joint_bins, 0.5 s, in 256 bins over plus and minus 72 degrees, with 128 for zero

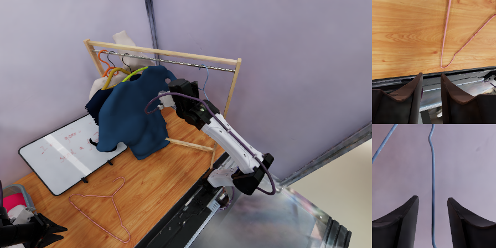R joints 2 65 85 -42 47 -84, 277 -446 443, 66 -71 -26, 31 -6 95, 40. L joints 6 106 85 -73 20 -11, 296 272 123, -4 -34 -94, 31 -90 31, 23. Camera -69 -51 834, 45 -44 -77, -70 -71 0

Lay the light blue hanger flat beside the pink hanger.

128 128 128 128 128 128 117 128 128 128 128 128 128 69
